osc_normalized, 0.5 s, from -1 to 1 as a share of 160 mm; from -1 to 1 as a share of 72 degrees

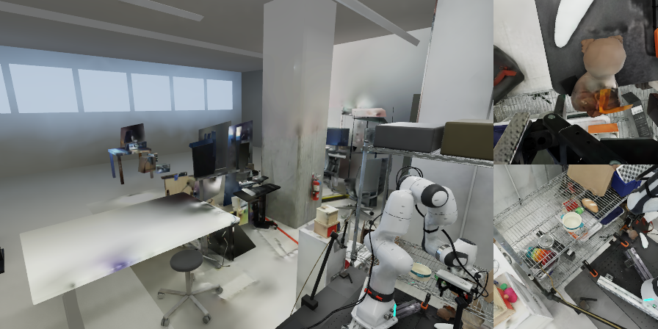R 330 -214 92, -7 2 -100, 9 100 2, 78. Camera -1171 -425 1085, 59 77 -24, 79 -61 0

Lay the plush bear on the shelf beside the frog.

[-0.049, 0.002, -0.330, -0.013, -0.008, -0.032, -0.84]
